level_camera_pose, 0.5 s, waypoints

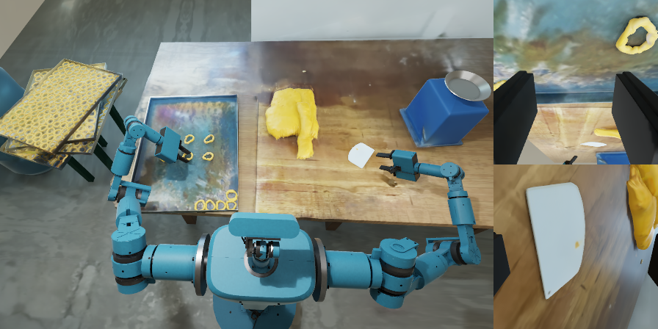R 630 1117 667, -60 58 55, -43 -81 39, 72. L -294 1077 674, 56 83 -1, 3 -1 100, 39. Camera 1215, -1 86 50, 100 1 0
R657779417440558555457419539072 L426769419556583499503499600039

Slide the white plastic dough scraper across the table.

R648785439441557557459418540072
